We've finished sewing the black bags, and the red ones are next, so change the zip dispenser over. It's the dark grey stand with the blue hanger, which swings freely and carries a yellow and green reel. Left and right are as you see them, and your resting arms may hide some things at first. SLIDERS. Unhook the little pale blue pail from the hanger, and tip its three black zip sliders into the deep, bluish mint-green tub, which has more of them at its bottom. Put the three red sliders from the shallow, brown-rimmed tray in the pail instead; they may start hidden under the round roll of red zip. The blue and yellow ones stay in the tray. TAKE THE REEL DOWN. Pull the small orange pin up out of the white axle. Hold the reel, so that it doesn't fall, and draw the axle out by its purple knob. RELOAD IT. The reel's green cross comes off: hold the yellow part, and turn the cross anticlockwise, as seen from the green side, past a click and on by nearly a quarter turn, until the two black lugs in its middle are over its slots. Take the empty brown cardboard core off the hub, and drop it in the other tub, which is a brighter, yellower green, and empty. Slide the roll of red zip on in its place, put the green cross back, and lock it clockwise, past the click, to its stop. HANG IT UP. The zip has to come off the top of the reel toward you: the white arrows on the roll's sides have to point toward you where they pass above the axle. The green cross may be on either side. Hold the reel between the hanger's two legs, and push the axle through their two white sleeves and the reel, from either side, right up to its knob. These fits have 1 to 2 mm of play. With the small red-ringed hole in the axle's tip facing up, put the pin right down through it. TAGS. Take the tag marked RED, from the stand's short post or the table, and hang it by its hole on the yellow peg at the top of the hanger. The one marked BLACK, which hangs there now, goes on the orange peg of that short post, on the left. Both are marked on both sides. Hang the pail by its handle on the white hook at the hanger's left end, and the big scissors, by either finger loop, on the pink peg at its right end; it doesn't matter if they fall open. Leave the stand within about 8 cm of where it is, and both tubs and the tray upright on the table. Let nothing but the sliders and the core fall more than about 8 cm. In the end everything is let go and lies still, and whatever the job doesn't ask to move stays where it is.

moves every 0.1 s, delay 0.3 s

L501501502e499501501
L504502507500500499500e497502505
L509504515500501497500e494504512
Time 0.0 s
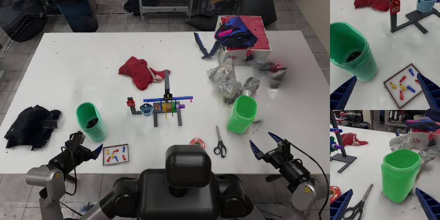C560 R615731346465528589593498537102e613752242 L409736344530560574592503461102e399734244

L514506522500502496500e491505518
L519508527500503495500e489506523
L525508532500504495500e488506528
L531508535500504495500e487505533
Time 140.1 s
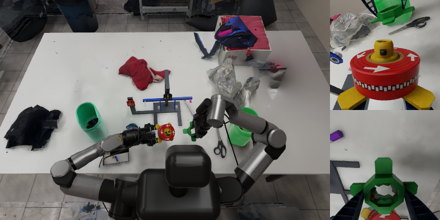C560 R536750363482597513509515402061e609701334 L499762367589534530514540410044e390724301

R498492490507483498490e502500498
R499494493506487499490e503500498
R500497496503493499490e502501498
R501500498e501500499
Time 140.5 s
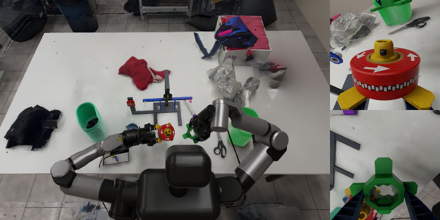C560 R535744358478596518543526413061e610701333 L499762367589534530514540410044e390724301

hold
hold
hold
hold
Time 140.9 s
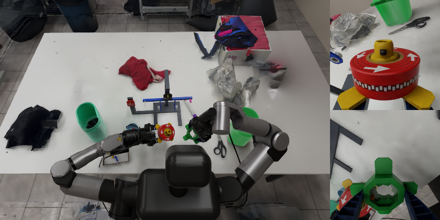C560 R535743356477595520551529419061e611701332 L499762367589534530514540410044e390724301

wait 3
R499500500501499500490e501500499
R498500500502496500490e501501500
R497500501503493500490e500501501
R494500503504489499490e499501502
R492500503505486499490e497501503
R490500503506483499490e497501503
R489500503507480498490e497501503
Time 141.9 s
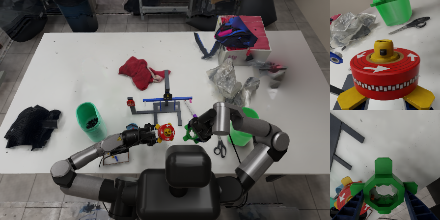C560 R534743356476595521557531424061e611701332 L499762367589534530514540410044e390724301

R488500503508478498490e496501504
R487500503510477498490e496502504
R486500503511475497490e496502504
R485500502511474497490e495501505
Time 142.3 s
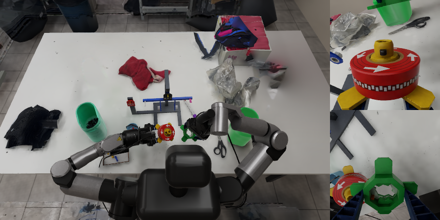C560 R530743358473593523576536445061e609701333 L499762367589534530514540410044e390724301

R484499502511473497490e495501505
R485499502512473496490e494501505
R484499502512473496490e494501505
R484499501512473496490e495501505
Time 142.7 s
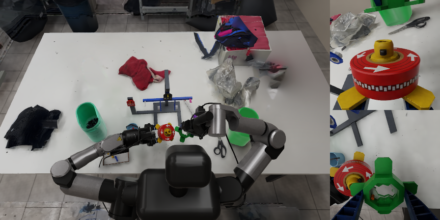C560 R524743359467591526591538483061e608702335 L499762367589534530514540410044e390724301

R485499501513475496490e495502504
R485499501513476497490e495502504
R485499500512476497490e496502504
R487499500511478496490e495501504
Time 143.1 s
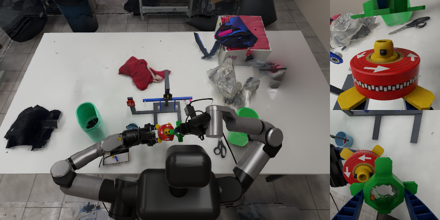C560 R518742359461588528591532527061e606702337 L499762367589534530514540410044e390724301

R488499499510481496490e495501504
R489498499509483497490e496501503
R490499500508485498490e498501502
R492499500507488499490e499501501
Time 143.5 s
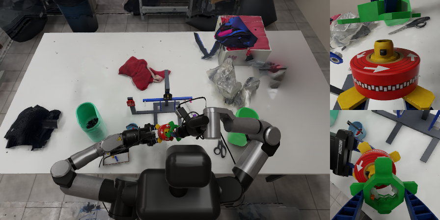C560 R513742359456585529578520560061e604703338 L499762367589534530514540410044e390724301

R495500499505492499490e499501501
R497500500503495499490e498501501
R498500500e499501501
hold
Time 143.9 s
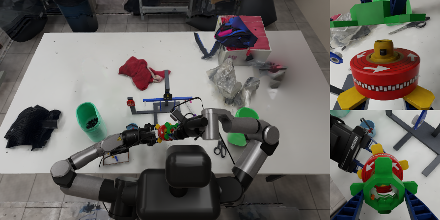C560 R510741359452583530565510576061e603703339 L499762367589534530514540410044e390724301

hold
hold
hold
R497503501
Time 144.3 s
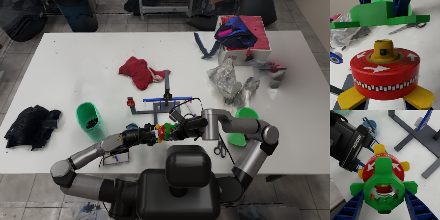C560 R509741359452583529562508578061e603703339 L499762367589534530514540410044e390724301

R496506502500501500490
R496508501
R497508501
R497507501
R497507501500501500490
R498505500
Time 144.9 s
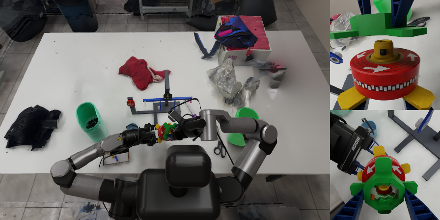C560 R508743360452582530563508577061e602704340 L499762367589534530514540410044e390724301

R499505500
R498505501
R498506500
R498505500
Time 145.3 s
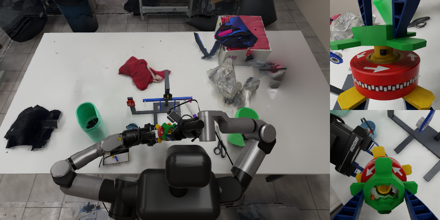C560 R507745361452582531563508577061e601705340 L499762367589534530514540410044e390724301

R498505501
R498504501
R498504501
R498504501
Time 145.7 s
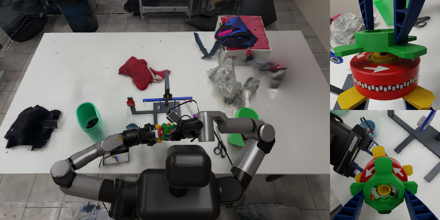C560 R506747361452582531564508577061e601705341 L499762367589534530515541410044e390724301

R497505501
R497504501
R498504501
R498503501
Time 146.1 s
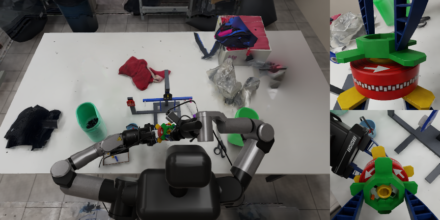C560 R505748361452582531563508577061e600706341 L499762367589534530515541410044e390724301

R498502500
hold
hold
hold
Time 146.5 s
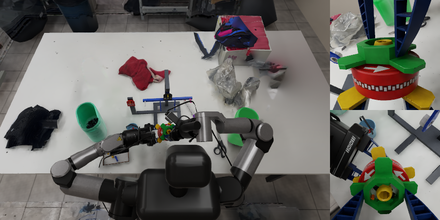C560 R504749362452582531563508577061e600707342 L499762367589534530514540410044e390724301

R500501500497506502490
R500501500494512504490
R500500500489519507490
R500500501486524509490
R500500501485526510490
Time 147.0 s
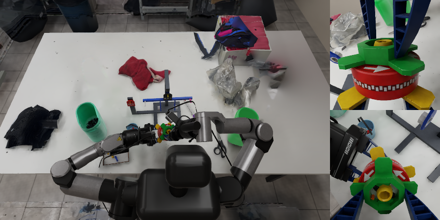C560 R504749361452582531568512572061e600707342 L499762367589534530515540410044e390724301

R500500501485527510490
R501501501485526510490
R501501501486526510490
R501501501485527510490
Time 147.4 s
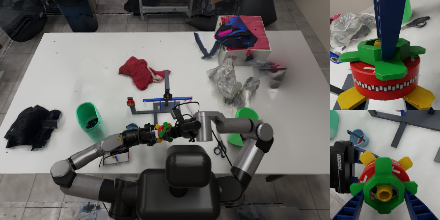C560 R504749361453583531585534540061e600707342 L499762367589534530515540410044e390724301

R501501501485526510490
R501501501485526510490
R502501501485527510490
R502501501489521507490
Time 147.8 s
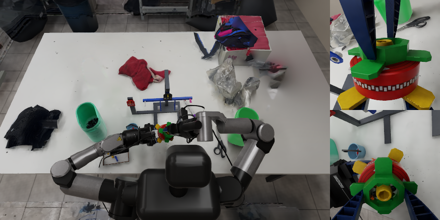C560 R504749361452583531586551496061e601707341 L499762367589534530515540410044e390724301

R502501501492514505490
R501501501496507502490
R501501501
hold
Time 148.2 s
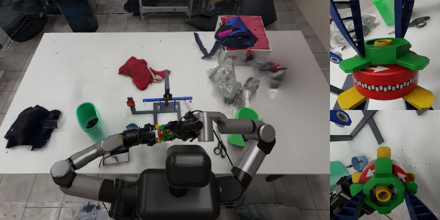C560 R504749361452582531571557458061e602707340 L499762367589534530514540410044e390724301

hold
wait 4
R501501501500501500518
R501501501500501500518
R501501500500500500513
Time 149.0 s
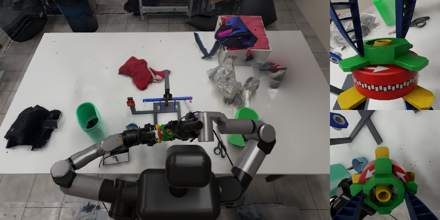C560 R504749361453583531569556455061e602707340 L499762367589534529514540410044e390724301

hold
hold
hold
hold
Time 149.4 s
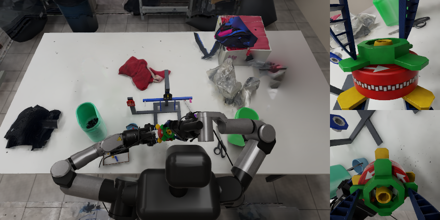C560 R504749362453583531569556454078e602706340 L499762367589534529514540410044e390724301

R508487495
R515473490
R514471492502500500465
R510477495502500501465
R505488498501500501477
R502495501500501500495
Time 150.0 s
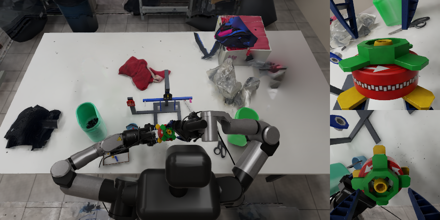C560 R508744359453583530569556454072e605704338 L499762367589534529514540410044e390724301

hold
hold
hold
hold
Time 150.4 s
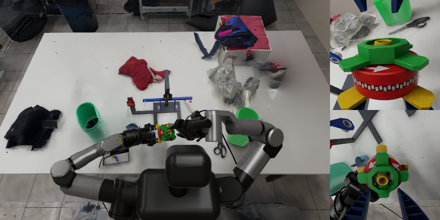C560 R510740358453582531569557454043e607702336 L499762367589534530514540410044e390724301

R500501503501500500500e501501500
R502503511504499500500e504504499
R505508523507497500500e508509497
R509514534510497499500e512514495
R515520542513497498500e514518493
